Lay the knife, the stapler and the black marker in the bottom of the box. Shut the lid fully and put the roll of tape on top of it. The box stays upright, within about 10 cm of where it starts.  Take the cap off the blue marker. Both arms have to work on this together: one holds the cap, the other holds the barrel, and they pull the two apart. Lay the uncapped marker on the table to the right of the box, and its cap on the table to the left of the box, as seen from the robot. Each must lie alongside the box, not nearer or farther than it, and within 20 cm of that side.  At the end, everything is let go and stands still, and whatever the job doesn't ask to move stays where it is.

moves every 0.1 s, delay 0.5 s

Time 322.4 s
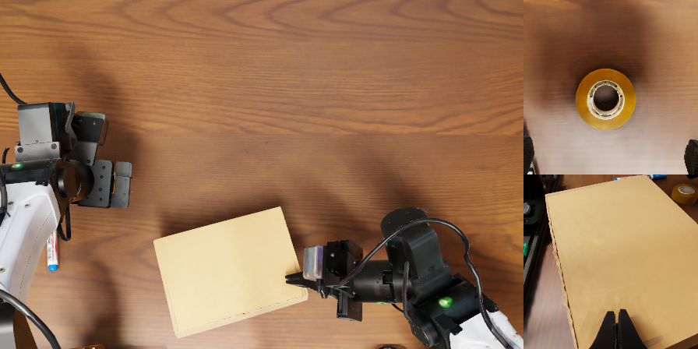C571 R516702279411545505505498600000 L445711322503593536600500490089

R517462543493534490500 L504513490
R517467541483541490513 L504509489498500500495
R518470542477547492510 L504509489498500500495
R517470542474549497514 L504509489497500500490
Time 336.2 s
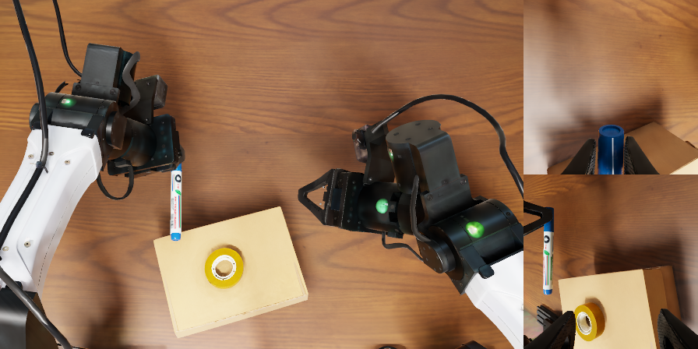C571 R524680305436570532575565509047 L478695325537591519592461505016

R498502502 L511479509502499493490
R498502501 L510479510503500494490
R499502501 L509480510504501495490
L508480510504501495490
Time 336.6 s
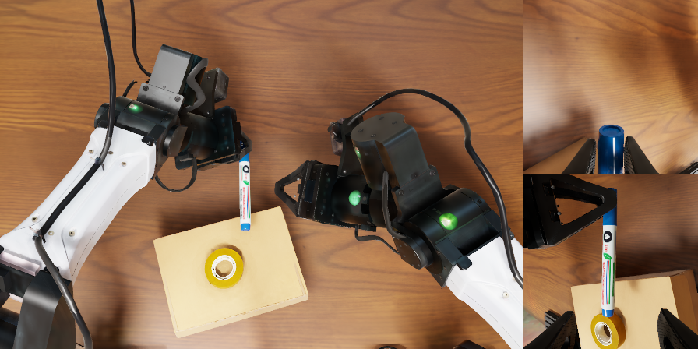C571 R516679307437571532576565506047 L503694329555581521583444503016

L507484507504501496490
L504491504502501498490
L502495501
L501497501
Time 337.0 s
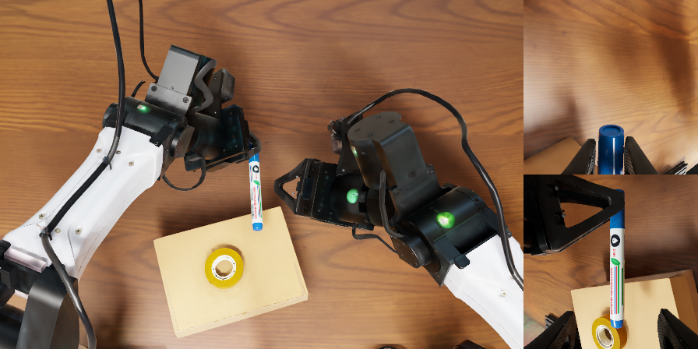C571 R516679307438571533576565503047 L506694328557580519580441507016

hold
hold
hold
hold
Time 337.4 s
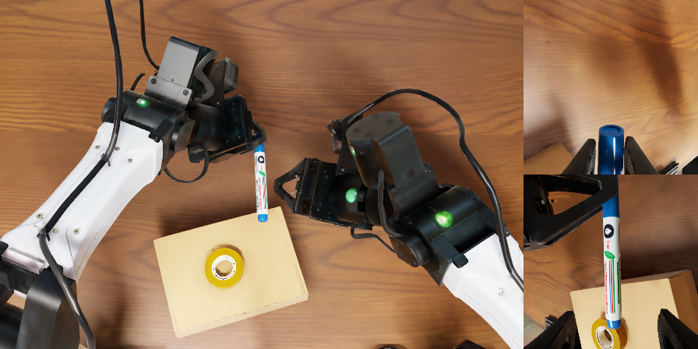C571 R516679308439572533576564502047 L508689331561577521578437505016

hold
R491508504501499500500
R482516509
R477527512
R478536511
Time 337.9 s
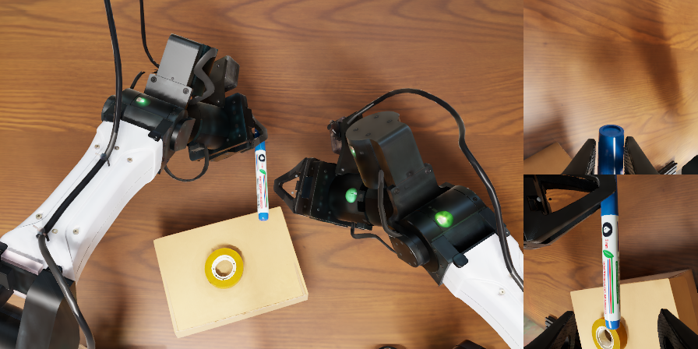C571 R516679308439572533576564502047 L508689331561576522578437505016

R485534507497501498500
R493532502496502497500
R501524498496502497500
R504518495496501498500
R505515495497501498500
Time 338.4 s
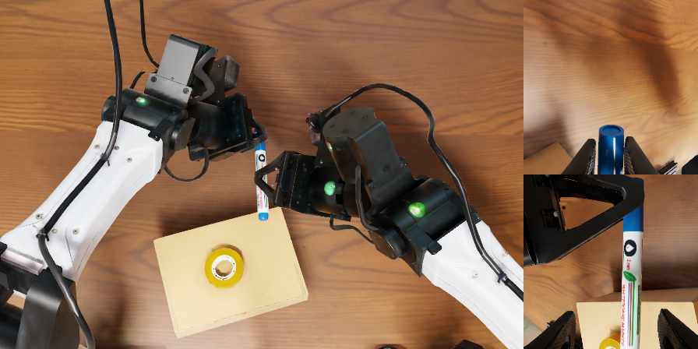C571 R508682312436569534575566507047 L508689331561576521578437505016

R505515495497501498500
R505515494497501498500
R506515494497500498500
R504511496498500498500
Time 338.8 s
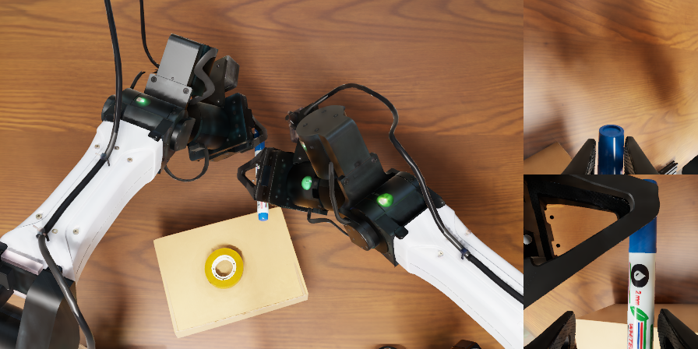C571 R504687315437570534575566506047 L508689331561577521578437505016

R502505498
R501503499
R501502499
hold
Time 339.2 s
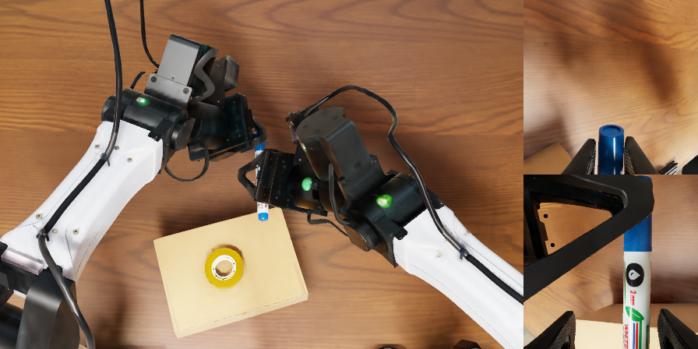C571 R504688315437570534575566505047 L508689331561577521578437505016

hold
hold
R500500500500500500460
R500500500500500500460
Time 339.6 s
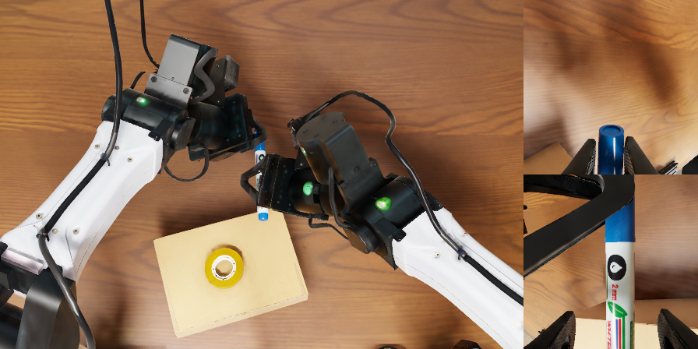C571 R505690313438571532576565504047 L508689331561577521578437505016

R500500500500500500475
R500499500500500500485
R500499500500500500485
R499499500500500500485
hold
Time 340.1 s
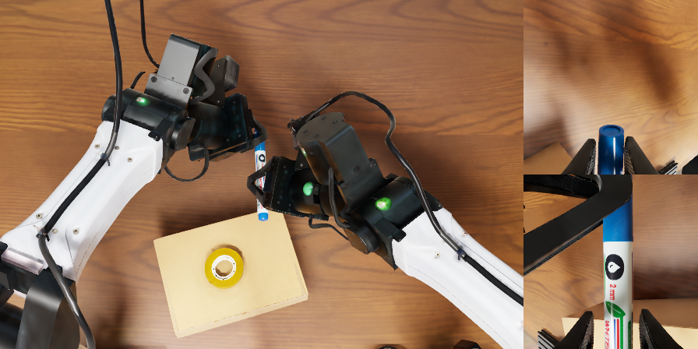C571 R505691313438572533576564503020 L508689331561577521578437505016

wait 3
R500499497 L500500503
R500499494 L500500506
R500499491 L499500509
R500499488 L498499511
R500498484 L498499513
R499497482500497502490 L496497516501497500490
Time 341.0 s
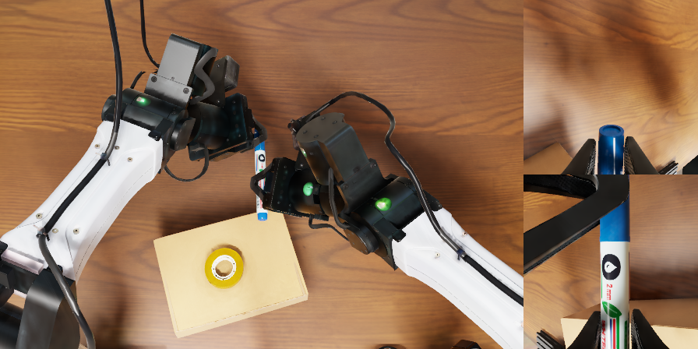C571 R505691313439572533577564503015 L508689331561577521578437505016

R497497480500495502490 L494497519502495501490
R495498477500494502490 L491498522502494501490
R494498474499493502490 L489499525502493502490
R493498472498492503490 L487499529503492503490
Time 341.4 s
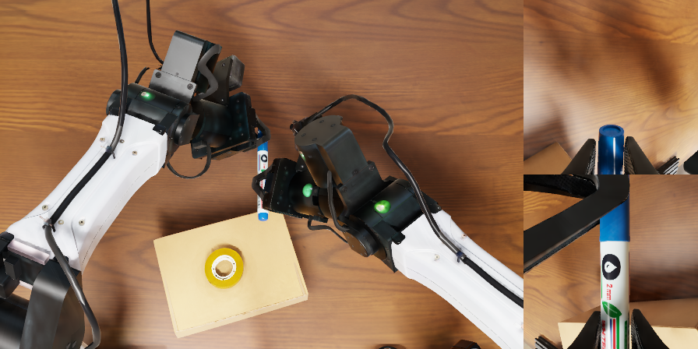C571 R506691313441573535578563500015 L510690331562577518578437502016

R491497469498490503490 L484499532504490504490
R490498466497489503490 L482499535505489505490
R488498463496488504490 L480500538505488506490
R490498468496489504490 L482501532504490505490
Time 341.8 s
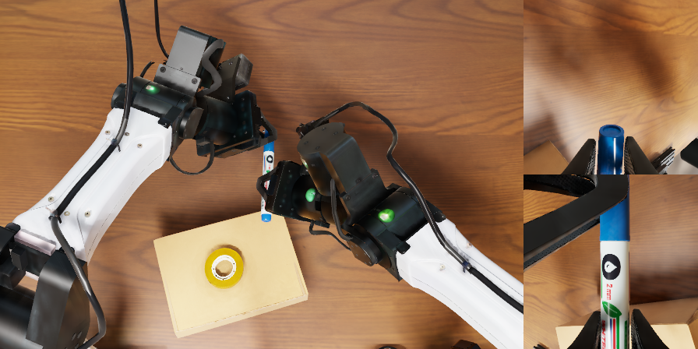C571 R508691313443572539578562498015 L512689331565575514576435500016

R498499484498495503490 L491501515501495503490
R501499490499497502490 L492503509500496502490
R501499493 L492503507500496502490
R500497494 L492503506500497502490
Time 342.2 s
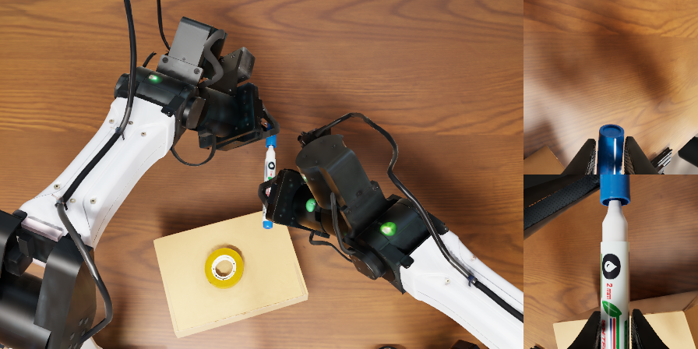C571 R507691309443572539579562500015 L511689335564575515576435501016

R500497494 L492503505500497501490
R500497495 L492502505500497501490
R500498496 L493502504500497501490
R500500497 L496502502
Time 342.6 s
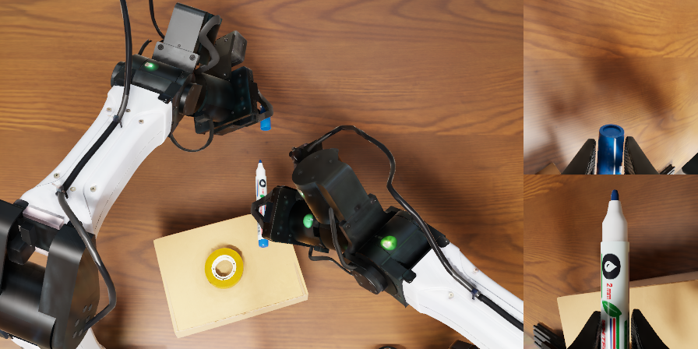C571 R506691304440572534577563503015 L510688340562576520577436502016

L498502501
hold
hold
hold
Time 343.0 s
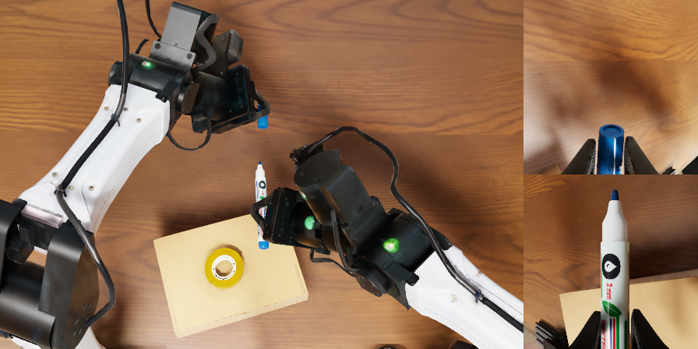C571 R506690303439571534576564503015 L509689341562576521577437503016

L500502499
L500502498
L500502498
L500502498
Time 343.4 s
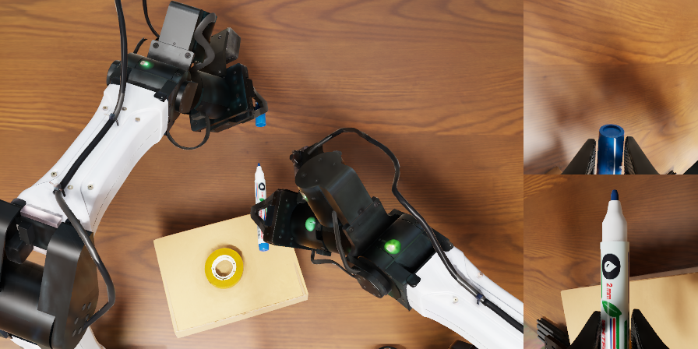C571 R506690303438571533576565504015 L508689342561576522578437504016

L500502498
L500502498
R518496493500498493490 L489501485499499504490
R536493486501496487490 L477499472499498507490
R554485484505493482490 L462491456500496510490
R564479487509491480490 L454479450505496512490
R561499492512489478490 L450476447506496514490
R553520497515487477490 L448481446506497515490
R537554501513487472490 L447487446504497516490
R527577502509488467490 L446490445504497517490
R516578506509491470490 L447490446504497517490
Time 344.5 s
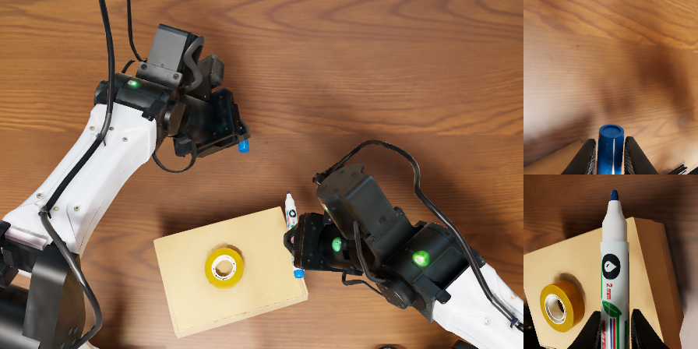C571 R520693292451584523587550504015 L500692331554582518582444511016

R515575506508494473490 L446490446503498517490
R515553506506498482490 L447500447503498518490
R513535506505501488490 L448509448502499518490
R509516506504502493490 L457533457500499518490
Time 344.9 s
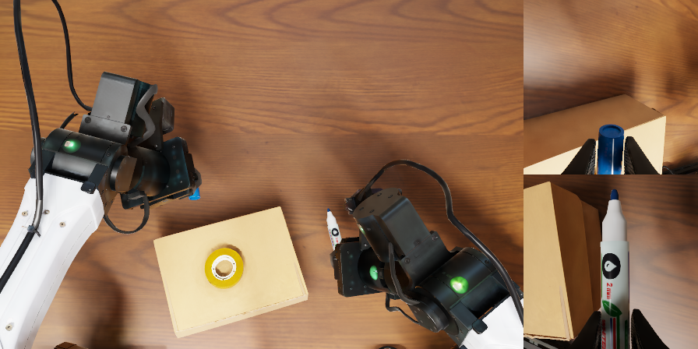C571 R534702288466590528593529521015 L483687310540589521589457517016

R506507505503502495490 L466550468500500518490
R505503505503502497490 L478566481498499518490
R504502505502502497490 L485571490497497518490
R504502505502502497490 L491567494496496516490
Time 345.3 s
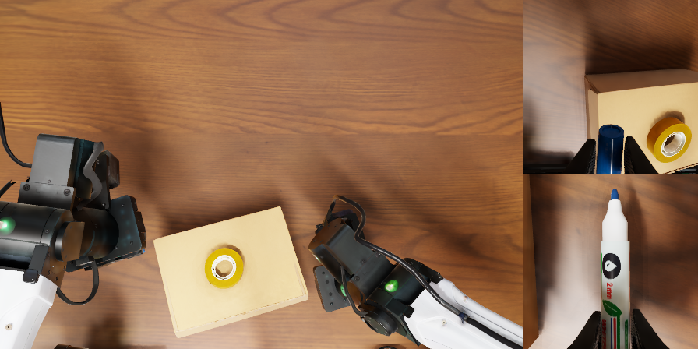C571 R536724288483594529595508531015 L467685293526594522593470523016

R503501505502502498490 L491562494496494513490
R502500505 L491544495497494509490
R501500504 L492529495498495506490
R501500502 L495512498500497504490
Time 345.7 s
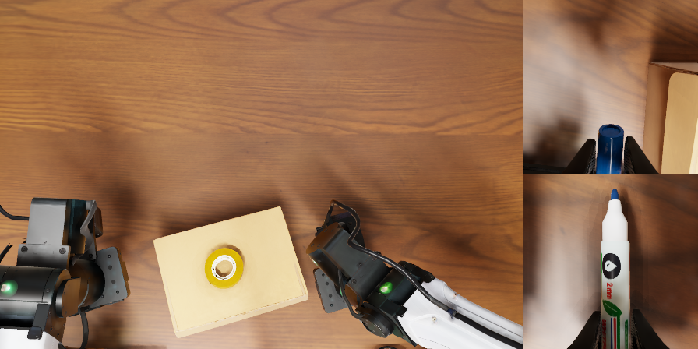C571 R538728288486594531595504531015 L456704281508597523596487524016

L497504499501499503490
hold
hold
L499498501
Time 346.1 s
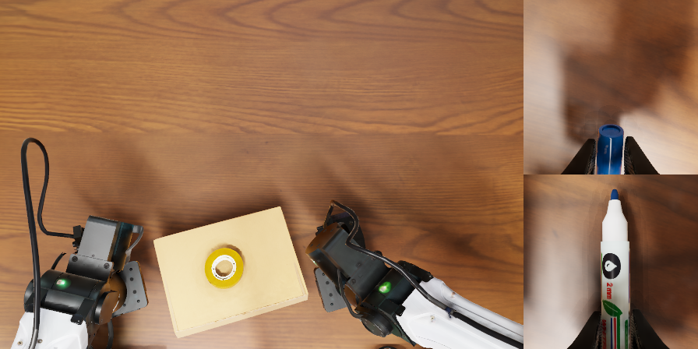C571 R538728289488594532595501530015 L455724280496598518596498528016

L499498501
R499500501500500500524 L499498501501500501524
R499500500500500500524 L499499501501500501524
R499500500500500500518 L500499500500500500516
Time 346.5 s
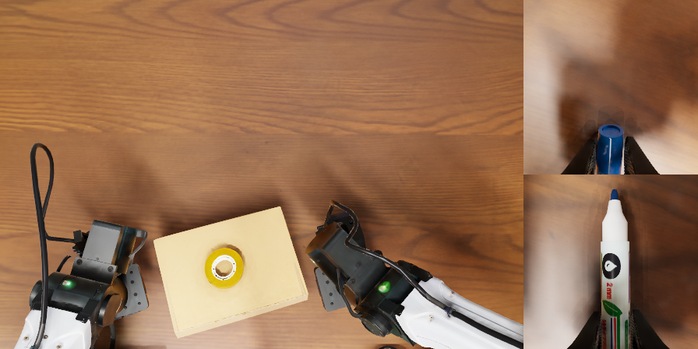C571 R539728289489594533595501530015 L454726279494598517596500529016

hold
hold
hold
hold
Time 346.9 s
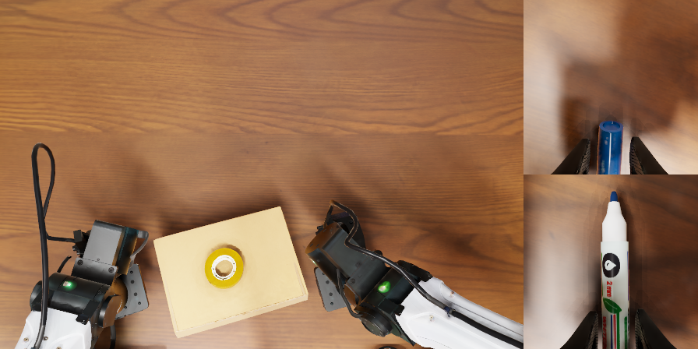C571 R539728289489594533595501530020 L454726280493598518596501529022

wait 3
R501484500 L500485501
R502468499 L499470501
R505446496 L495449509503501499500
R507433495504500504500 L491435516506501499500
R509439494504500505500 L490440515506502499500
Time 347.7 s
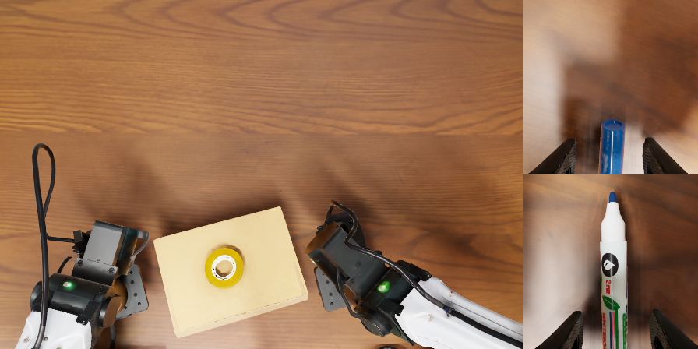C571 R539729289489594532595501530038 L454726279493598518596502529038

R509450495504500505500 L491451513505504499500
R506471498502500503500 L495471509503504499500
R501485500 L499485508503505499500
R499494500 L501493506502504499500
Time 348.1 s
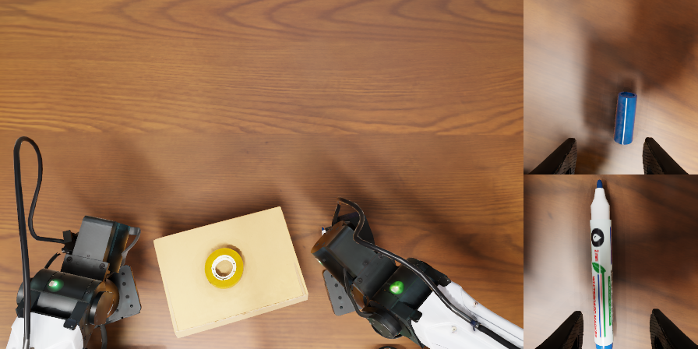C571 R542722286493595529595498530038 L452719277492599514595504531038

R500496499 L502495505501503499500
R500496499 L502495505
R500495499 L502494505
R499495500 L501495504
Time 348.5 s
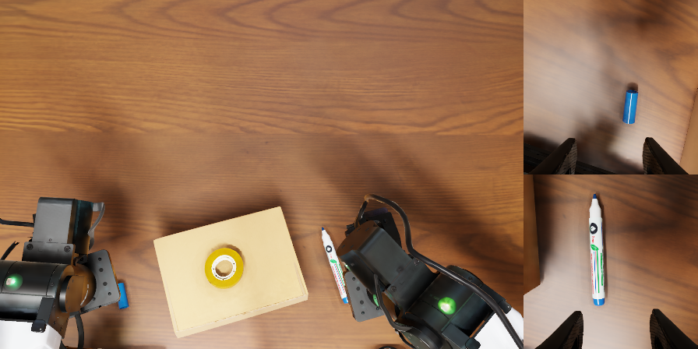C571 R545705284490594533596501529038 L448703279491598517595503532038

R498496501 L501497502
R499498500
hold
hold
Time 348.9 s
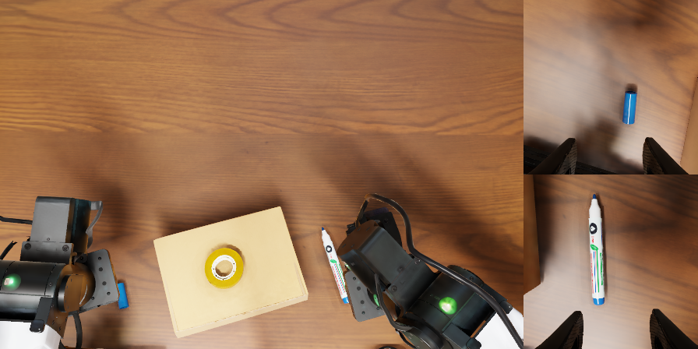C571 R545704284490594532596500529038 L449702280492598518595503530038

hold
hold
hold
hold
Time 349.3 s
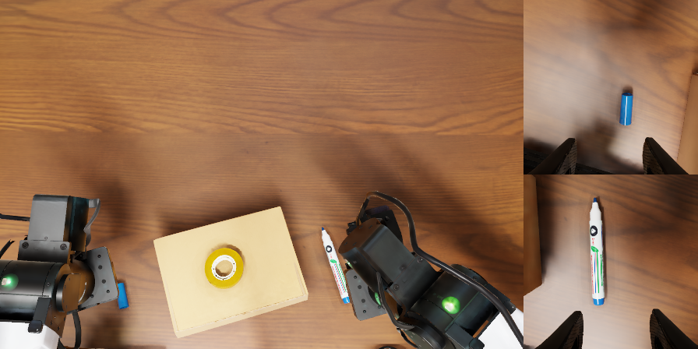C571 R545703284489594533596500529038 L449701281493598519596502529038

hold
hold
hold
hold
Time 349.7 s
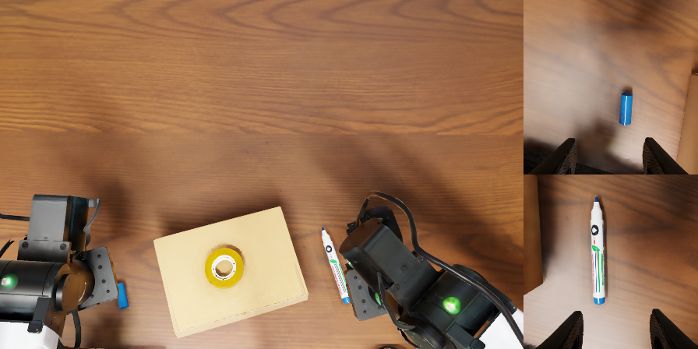C571 R545703284489594533595501530038 L449701281493598519596502529038

hold
hold
hold
hold
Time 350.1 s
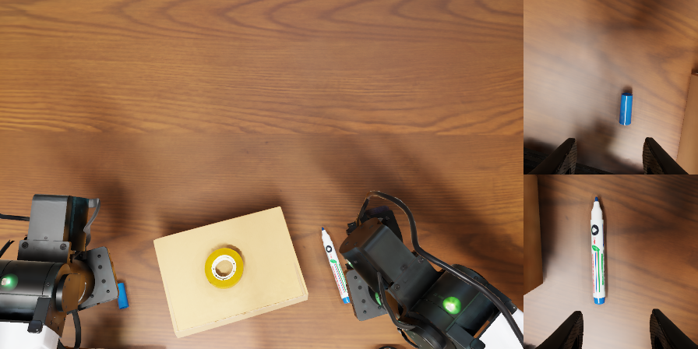C571 R545703284489594533595501530038 L449701281493598519596502529038

hold
hold
hold
hold
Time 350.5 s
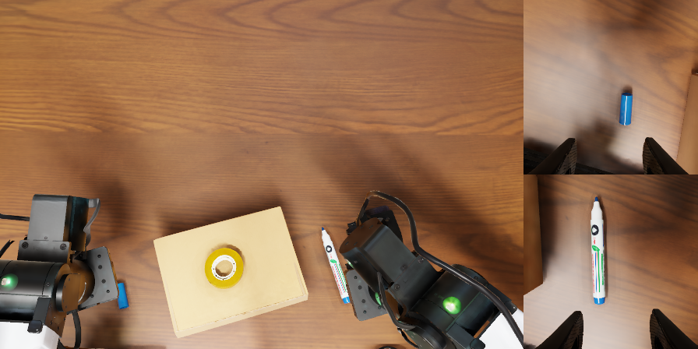C571 R545703284489594533595501530038 L449701281493598519596502529038

done
